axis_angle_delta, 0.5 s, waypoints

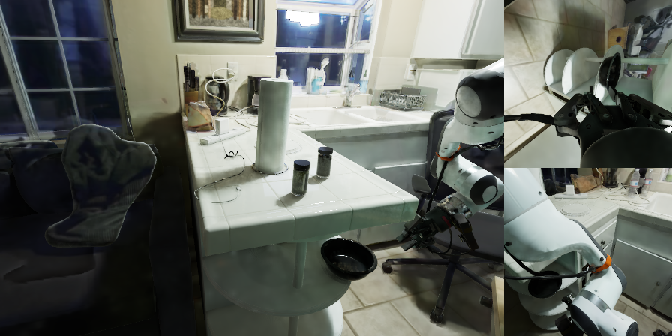R 355 -330 -231, 55 58 -61, 42 44 80, 42. Camera 295 575 341, 58 -72 -38, -78 -63 1

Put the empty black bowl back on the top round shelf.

done
